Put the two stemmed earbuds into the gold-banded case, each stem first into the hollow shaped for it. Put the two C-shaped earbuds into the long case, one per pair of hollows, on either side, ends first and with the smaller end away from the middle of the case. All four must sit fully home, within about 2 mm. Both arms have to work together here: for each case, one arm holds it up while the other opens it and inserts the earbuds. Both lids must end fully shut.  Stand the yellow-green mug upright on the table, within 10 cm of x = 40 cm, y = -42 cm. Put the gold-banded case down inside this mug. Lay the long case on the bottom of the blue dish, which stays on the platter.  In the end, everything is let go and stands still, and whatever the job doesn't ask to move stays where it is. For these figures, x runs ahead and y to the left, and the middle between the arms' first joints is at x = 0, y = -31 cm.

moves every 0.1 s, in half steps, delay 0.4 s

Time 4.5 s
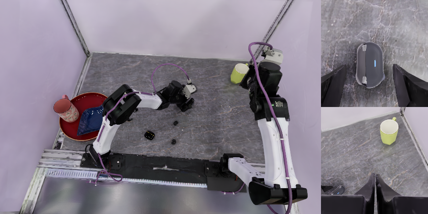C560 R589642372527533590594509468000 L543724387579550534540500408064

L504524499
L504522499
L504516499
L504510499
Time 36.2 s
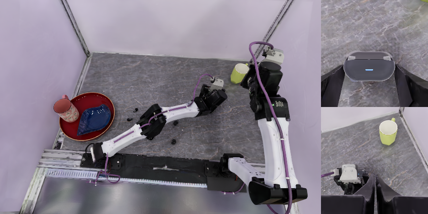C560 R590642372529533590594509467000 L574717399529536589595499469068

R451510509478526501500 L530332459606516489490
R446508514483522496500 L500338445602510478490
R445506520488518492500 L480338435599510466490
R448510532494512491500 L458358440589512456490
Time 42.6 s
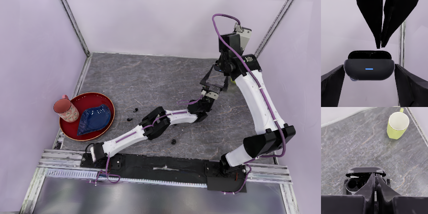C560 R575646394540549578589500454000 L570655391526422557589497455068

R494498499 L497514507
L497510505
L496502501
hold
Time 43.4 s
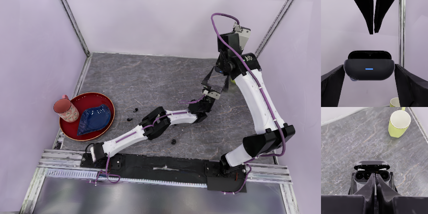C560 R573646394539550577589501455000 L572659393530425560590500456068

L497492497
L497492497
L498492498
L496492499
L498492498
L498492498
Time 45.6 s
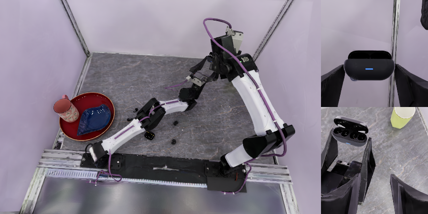C560 R568648389536555576592495460042 L565659409534420550577493436068

R407630443423428476500 L391500610498494517490
R402648446421424474500 L379484611499484515490
R402658446421420476500 L367462605500470510490
R402656446426418479500 L359434596501462506490
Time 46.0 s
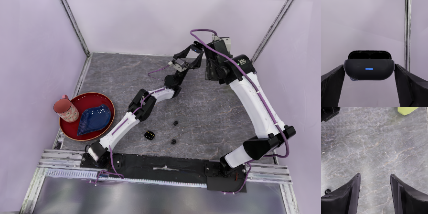C560 R559653378524567570597480486042 L545662433539420545573497432068

R402652448433414484500 L354412583505448503490
R399652451438408489500 L348400574506436501490
R398652457446408496500 L351404559504422499490
R396652464451408502500 L353414551502414500490
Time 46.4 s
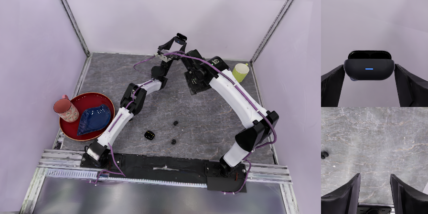C560 R543674371511587548591472530042 L524664451539423551580501440068

R411642466460422505500 L372424532498412498490
R425634467468434505500 L385426517496412499490
R459606474478458503500 L402432501493420495490
R486582481485474499500 L414432490492428493490
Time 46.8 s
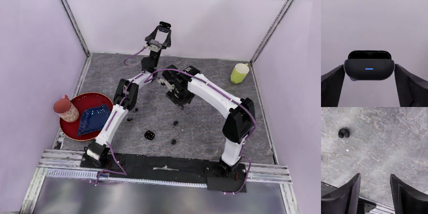C560 R529694365504597524571481567042 L505656462527422556592504460068

R503556485489488498500 L435436484494446491490
R510540488491492498500 L457440481496460491490
R510528490491496498500 L480450482498476492490
R510520490491496498500 L493456485499486496490
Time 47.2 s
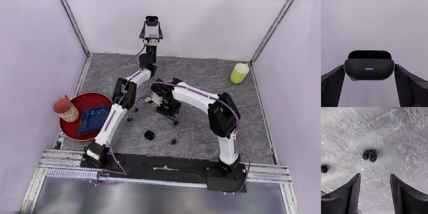C560 R518715360499600506545495589042 L489650467504423564600503498068

R510514490491498498500 L500468490498492498490
R512512489491498496500 L501476494498494500490
R512512489491498496500 L501474494
R512512489491498496500 L503474493
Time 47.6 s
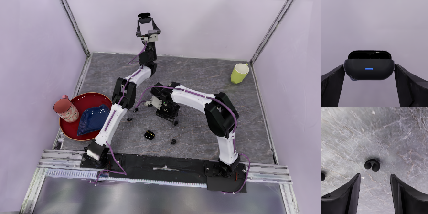C560 R517721358499600504541497591042 L481645466486424564598499520068

R512510487493498495500 L503474493
R510506490495498495500 L503474493
R510502492 L501476494
R507500494 L499486496
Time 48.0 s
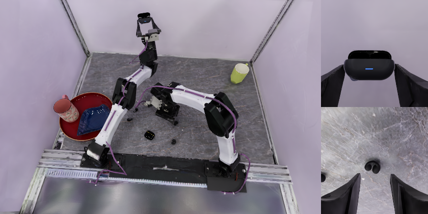C560 R517722359498600504541497591042 L480645465484425564597499523068

R505500495
R503500497 L500508502
L501512504
L501512504
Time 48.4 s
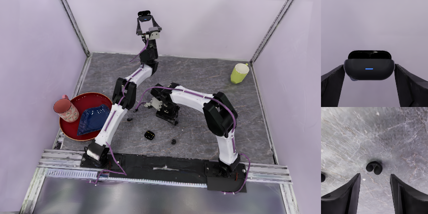C560 R518723358499600502540499592042 L481641464483425563597499524068

L501510504
L501510504
L501510504
L501510504
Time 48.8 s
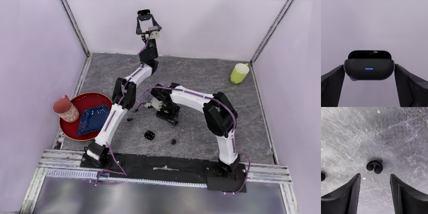C560 R518723357500600501540499592042 L481640464483424563597498524068

L501510504
L501510504
L501510504
L501510504
L501510504
L501510504
L501510504
R504502501498510500500 L500510502
R507504503498522500500 L500508502
R509506504498530500500 L500506502
R513508505500538502500
R511516506500532502500 L498496498
R507524505500524502500 L498496498
R496516511503514503500 L498496498
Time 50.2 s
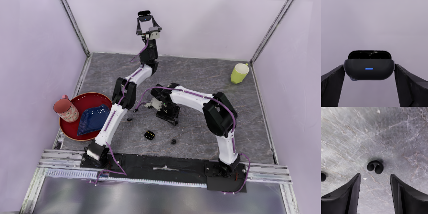C560 R518723357500600501542499591042 L481641465484425564597500524068

R493518514505510505500 L498496498
R493520514505508505500 L500496498
R495520513505508505500 L500496498
R493516514503506505500 L500496498
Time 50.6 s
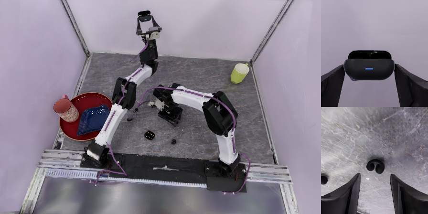C560 R521726356502600499552500585042 L481642465484425564597500524068

R493516514503506505500 L500496498
R493518514505506505500
R495516513505506505500
R495514513505506505500
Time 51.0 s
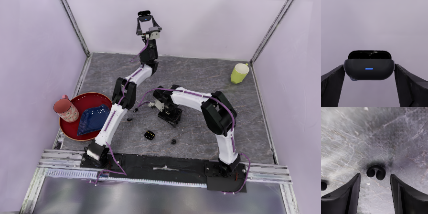C560 R521728356502600499553500585042 L481641465484425564597499524068

R495510513503506505500
R495510513503506505500
R495510513503506505500
R495510513505506505500
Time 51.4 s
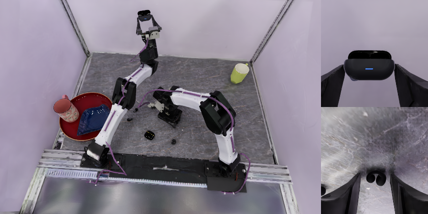C560 R521730356502600499554500584042 L481641464483425564597499524068

R495510513505506505500
R495510513505506505500
R495510513503506505500
R495510513503506505500
R495510513503506505500
R495510513505506505500
R490504512505504505500
R484498512503504505500
R484498512503504505500
R486498511505504505500
R486498511505504505500
R486498511505504505500
R486498511503504505500
R486498511503504505500
R486498511503504505500
R486498511503502505500
R488498511503502505500
R490498508
R493500506
R495500505
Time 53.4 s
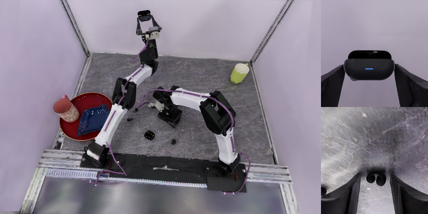C560 R520730356502600499555500584042 L481641464483425564597499524068

R497500503
hold
hold
hold
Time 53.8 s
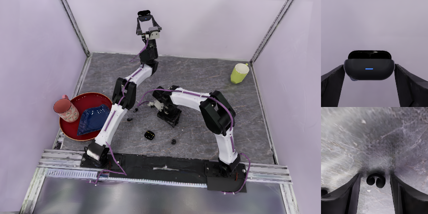C560 R519730357500600500555500583042 L481641464483425564597499524068

hold
R502500500500500500460
R502500500500500500460
R503500497500500498473
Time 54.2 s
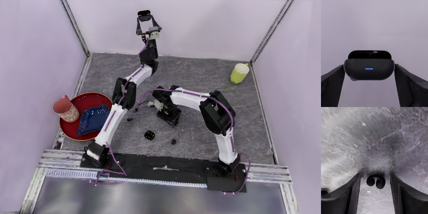C560 R519730357500600501555500583042 L481641464483425564597499524068

R503500497500500498476
R503500497500500498476
R503500497500500498476
R508486492497500497490 L525506503506524501490
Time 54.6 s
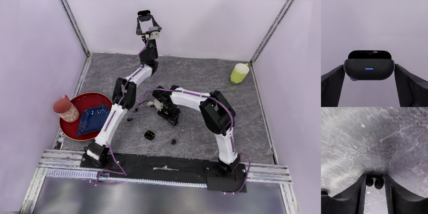C560 R518730358499600501555499583025 L481641464483425564597499524068

R513472487494500493490 L552512505511550502490
R524444468487512488490 L597524495515586505490
R533418454482526483490 L634542487516612509490
R539378453487552488490 L651560471511622512490
R542344458495572495490 L655564452507624515490
R535310472508580510490 L647570435501616514490
